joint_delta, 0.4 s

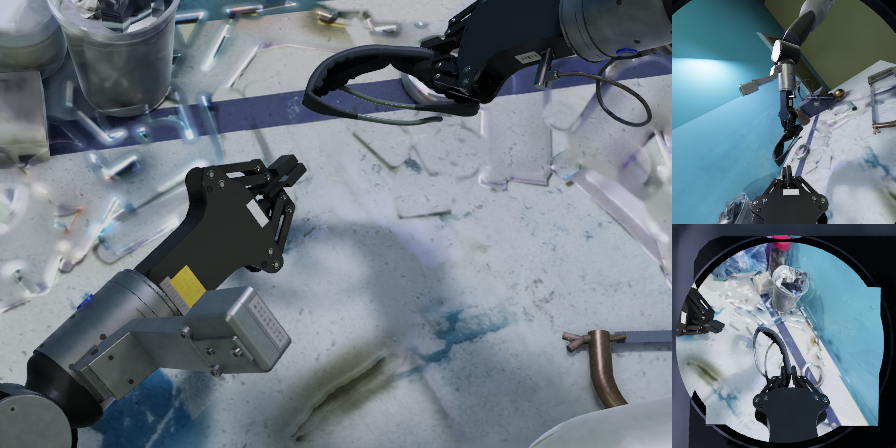R joints 90 51 -106 -110 76 37 -5, 469 -55 181, 45 44 -77, 84 -50 21, 11. L joints 16 37 16 -103 10 -31 -17, 392 79 173, 61 -79 1, -61 -47 -64, 0. Camera 23 211 754, 47 -23 -85, -24 -96 12

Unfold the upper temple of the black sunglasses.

R420535476426418392294489 L517473513481360578470500
